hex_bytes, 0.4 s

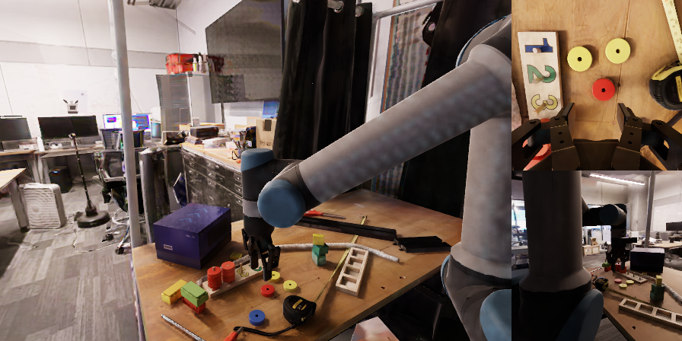R 2 400 572, 1 100 0, 55 0 -84, 49. Camera 471, -1 24 97, 100 3 0

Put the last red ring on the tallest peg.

84183A8CE80880380C6AB
